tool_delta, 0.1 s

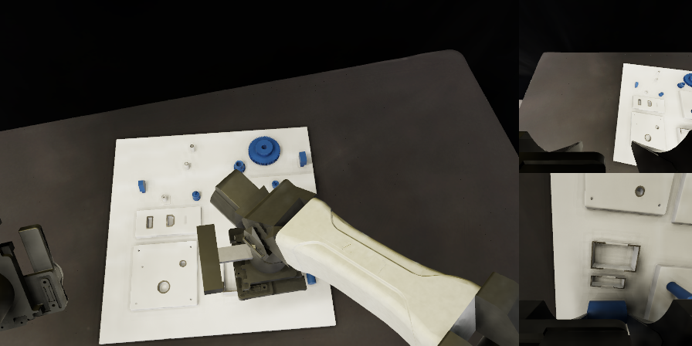R 44 706 184, -10 99 -1, -17 -1 98, 56. L -292 544 121, -19 70 69, 97 2 25, 74. Camera 754, 0 89 45, 100 1 0

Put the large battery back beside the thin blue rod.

R499499503501499500518 L500500500500500500500
